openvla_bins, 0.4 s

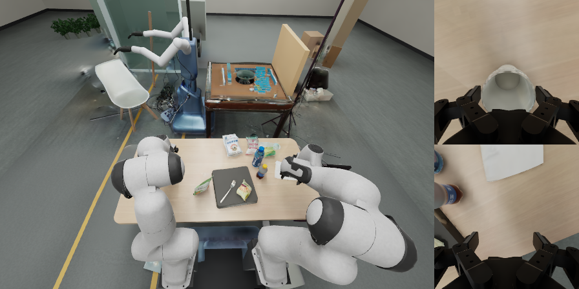R 453 225 1020, -3 63 77, 91 33 -24, 85. L -326 169 1167, -3 63 77, 97 20 -13, 85. Camera 1106, 3 -63 -78

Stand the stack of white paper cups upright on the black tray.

128 128 128 128 128 128 255 128 128 128 128 129 127 187
